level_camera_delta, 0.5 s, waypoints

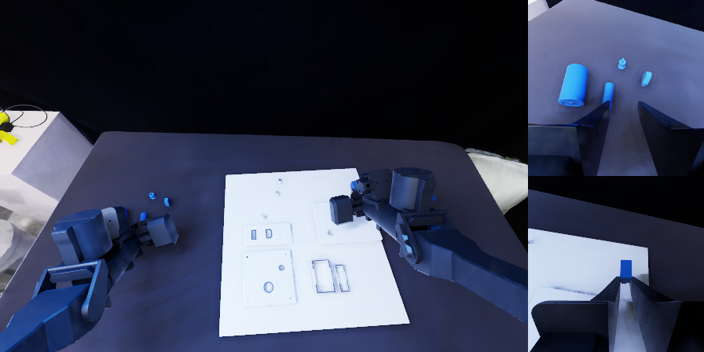R 229 495 276, -11 63 77, 98 -7 20, 9. L -289 498 190, -13 66 74, 96 -10 26, 31. Camera 548, -1 84 55, 100 1 0

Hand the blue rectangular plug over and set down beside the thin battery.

R421483465503453473491 L500500500500500500499
